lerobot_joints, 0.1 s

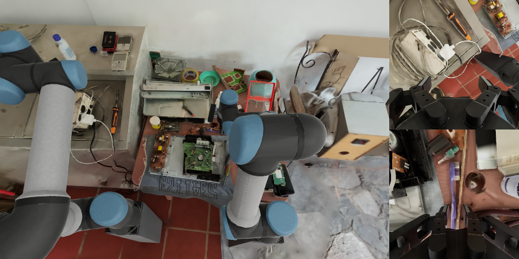R joints -174 -71 124 -143 -90 -74, 458 -124 21, 0 0 -100, 99 -16 0, 26. L joints -170 -107 101 -83 -90 52, 332 504 378, -1 0 -100, -67 -74 1, 85. Camera -135 -11 1067, 49 3 -87, 5 -100 0
{"right_j1.pos": -173.7, "right_j2.pos": -70.8, "right_j3.pos": 123.8, "right_j4.pos": -142.9, "right_j5.pos": -90.0, "right_j6.pos": -74.4, "right_grip.pos": 31, "left_j1.pos": -169.6, "left_j2.pos": -107.1, "left_j3.pos": 101.2, "left_j4.pos": -83.4, "left_j5.pos": -90.2, "left_j6.pos": 52.0, "left_grip.pos": 100}

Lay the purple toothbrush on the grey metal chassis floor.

{"right_j1.pos": -173.7, "right_j2.pos": -70.8, "right_j3.pos": 123.8, "right_j4.pos": -142.9, "right_j5.pos": -90.0, "right_j6.pos": -74.3, "right_grip.pos": 28, "left_j1.pos": -169.6, "left_j2.pos": -107.1, "left_j3.pos": 101.2, "left_j4.pos": -83.4, "left_j5.pos": -90.2, "left_j6.pos": 52.0, "left_grip.pos": 100}
